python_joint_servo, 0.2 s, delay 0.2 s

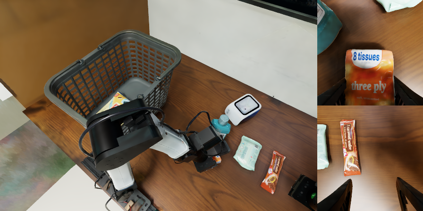R joints 12 78 52 -33 6 13, 329 -195 130, 51 -2 -86, -2 -100 0, 56. L joints -29 92 32 2 4 5, 289 83 18, 44 -31 -84, -56 -83 1, 53. Camera -38 61 727, 46 37 -80, 63 -78 0
right.servo_j([0.214, 1.369, 0.902, -0.582, 0.113, 0.218])
right.gripper.move(0.056)
left.servo_j([-0.503, 1.601, 0.561, 0.042, 0.074, 0.083])
left.gripper.move(0.053)

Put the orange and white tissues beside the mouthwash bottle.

left.servo_j([-0.510, 1.619, 0.574, 0.066, 0.063, 0.084])
left.gripper.move(0.050)
